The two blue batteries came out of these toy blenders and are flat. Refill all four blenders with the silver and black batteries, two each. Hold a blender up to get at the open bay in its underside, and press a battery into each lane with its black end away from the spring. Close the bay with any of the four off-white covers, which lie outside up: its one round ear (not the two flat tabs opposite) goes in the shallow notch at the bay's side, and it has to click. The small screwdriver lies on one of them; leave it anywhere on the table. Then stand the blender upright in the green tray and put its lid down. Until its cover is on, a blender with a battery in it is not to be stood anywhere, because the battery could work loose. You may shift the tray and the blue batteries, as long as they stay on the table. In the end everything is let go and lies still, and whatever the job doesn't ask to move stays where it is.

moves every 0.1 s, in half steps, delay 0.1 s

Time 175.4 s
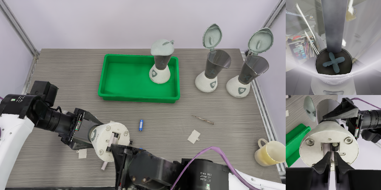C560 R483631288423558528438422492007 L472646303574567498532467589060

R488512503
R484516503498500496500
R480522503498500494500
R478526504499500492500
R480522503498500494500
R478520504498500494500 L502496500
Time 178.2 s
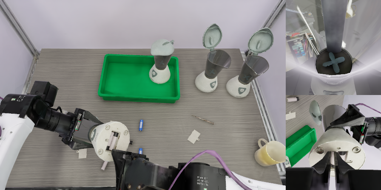C560 R486633284427563527433426493007 L472645302576564497531468589060

R580490534478538496540 L492510505505498510490
R579512550474546496540 L492510505505498508490
R580522562472552496529 L492510505505498508490
R576526561472552498524 L492510505503498508490
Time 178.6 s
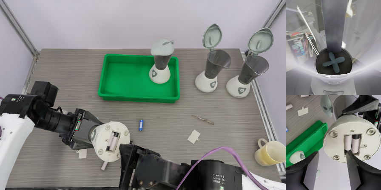C560 R494634290434568532432428512060 L472645302576565497531467589060

R576530557472552498513 L494510506503498508490
R574536553470552496500 L494508506502498506490
R573544547468552496500 L496504504
R573552543468550494500
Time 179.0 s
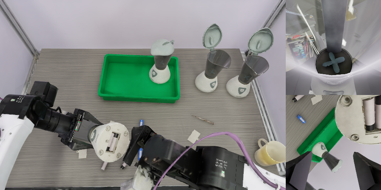C560 R504638300443572539438431538073 L471647302574567498532468589060

R569558539466550494500
R568564535464548493500
R566570531463548491500
R564572529463548491500
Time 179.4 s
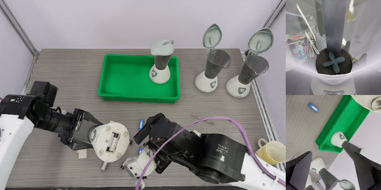C560 R513643308453577543451437560073 L471647303573568498532468589060

R564574525463548491500
R563574522462548493500
R563574520462548493500
R561574518462548493500
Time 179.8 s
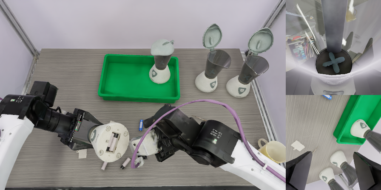C560 R522652314465584541467447578073 L471647303573568498532468589060

R561576516462548493500
R561578514462548493500
R561578512462548495500
R562578508462548495500
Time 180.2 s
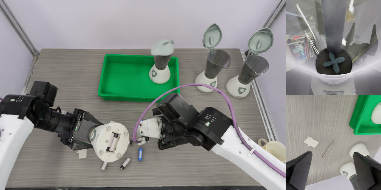C560 R531661320475590537487460591073 L471647303573568498532468589060

R560578506464550495500
R558578504464550495500
R556578502464550495500
R556576500466550496500
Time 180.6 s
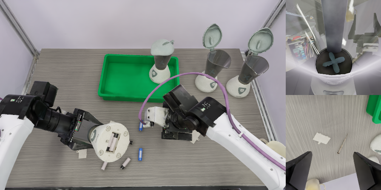C560 R539672324485595529510473596073 L471647303573568498532468589060

R556574498466550498500
R554572496468550498500
R552572496468550498500
R551572494470550498500
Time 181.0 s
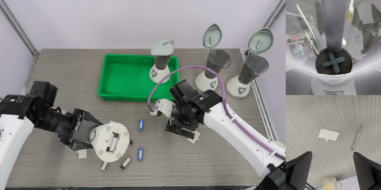C560 R548682326492598519533485593073 L471647303573568498532468589060

R545568489472546500500
R535556486476538500500
R525546484480528501500
R515540483484522501500
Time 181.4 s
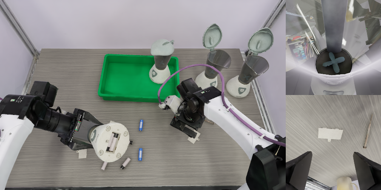C560 R554690328496599511551493586073 L471647303573568498532468589060

R513538481484518501500
R513536481486516499500
R513532483486514499500
R511528481486512499500
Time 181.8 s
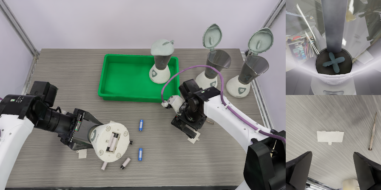C560 R556695327496600508557495582073 L471647303573568498532468589060

R511526481486510499500
R511526481488510499500
R512526479486510499500
R510520479488508499500
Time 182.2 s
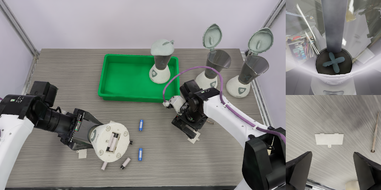C560 R557697327497600507560497580073 L471647303574568498532468589060

R507514480488506499500
R506510478490504499500
R506508478490502499500
R506508478490502499500
